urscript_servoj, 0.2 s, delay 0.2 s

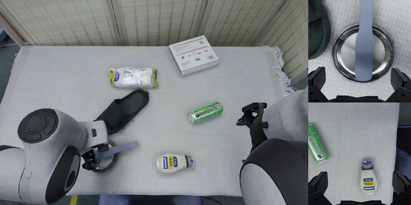R joints 0 -41 0 -153 0 112 46, 332 -251 327, 1 -1 -100, -100 1 -1, 85. L joints 4 -15 -18 -166 -8 152 23, 338 184 125, 0 1 -100, -96 -28 0, 85. Camera 258 -26 765, 37 0 -93, 1 -100 1
servoj([0.0031, -0.7237, 0.0044, -2.6666, -0.0079, 1.9546, 0.7962]) # right
rq_move(0) # right
servoj([0.0756, -0.2554, -0.3077, -2.8966, -0.1474, 2.6470, 0.4072]) # left
rq_move(1) # left

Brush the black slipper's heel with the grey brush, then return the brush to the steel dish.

servoj([0.0624, -0.3039, -0.3010, -2.9219, -0.1853, 2.6148, 0.4487]) # left
rq_move(0) # left
